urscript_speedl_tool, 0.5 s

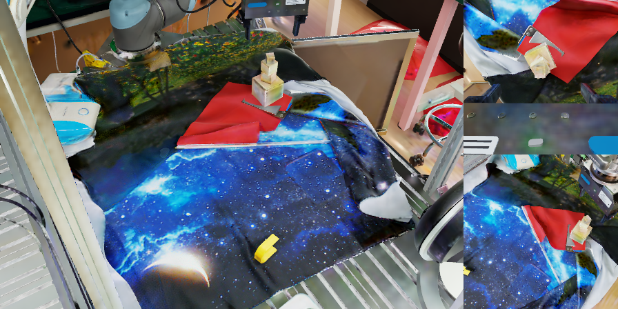R 95 708 1011, -1 100 0, -99 -1 -14, 107. Camera 930, 0 75 66, 100 0 0

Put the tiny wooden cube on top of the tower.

speedl(in_tool([0.001, 0.000, 0.000, 0.00, 0.00, 0.00]), a=5)
rq_move(0)
